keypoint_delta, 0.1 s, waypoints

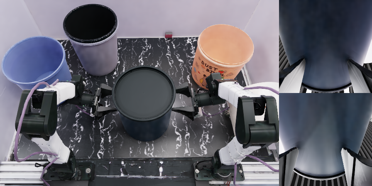R 138 776 424, -96 28 -4, 6 4 -100, 75. L -101 790 429, 98 19 -9, 9 -2 100, 75. Camera 958, 0 86 51, 100 0 0

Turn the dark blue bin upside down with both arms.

R491512497499505486504496495 L504507495501498490499492499
